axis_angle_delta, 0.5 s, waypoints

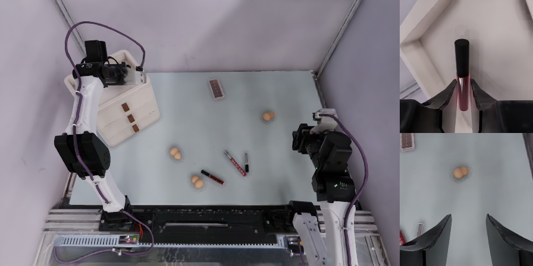R 240 -312 253, 95 1 -31, 1 -100 0, 42. L 497 352 264, 67 -15 -72, -73 -1 -68, 14. Camera -175 7 949, 51 3 -86, 1 -100 -2

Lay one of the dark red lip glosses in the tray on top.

right position: 0.0 -0.1 0.0; rotation: -0.06 -0.99 0.12 0.2; gripper: 4.2
left position: -1.2 0.0 0.6; rotation: -0.77 0.31 -0.56 1.2; gripper: 0.0
